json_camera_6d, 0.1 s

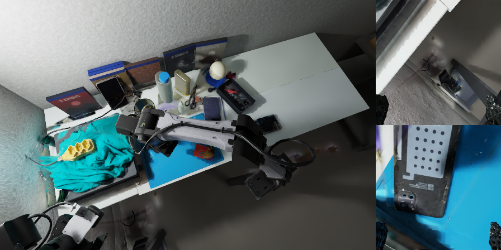R -109 66 708, -4 25 97, 85 51 -10, 90. L -274 298 528, 15 12 98, 87 45 -19, 85. Camera 768, 1 -33 -94
{"right": {"position": [-0.109, 0.066, 0.708], "rotation": [0.523, -0.821, 0.230, 0.851, 0.515, -0.100], "gripper": 0.090}, "left": {"position": [-0.274, 0.298, 0.528], "rotation": [0.466, -0.884, 0.034, 0.872, 0.452, -0.188], "gripper": 0.085}}

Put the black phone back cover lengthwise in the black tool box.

{"right": {"position": [-0.117, 0.077, 0.720], "rotation": [0.619, -0.756, 0.212, 0.785, 0.583, -0.211], "gripper": 0.091}, "left": {"position": [-0.268, 0.286, 0.512], "rotation": [0.483, -0.875, -0.045, 0.860, 0.483, -0.167], "gripper": 0.085}}
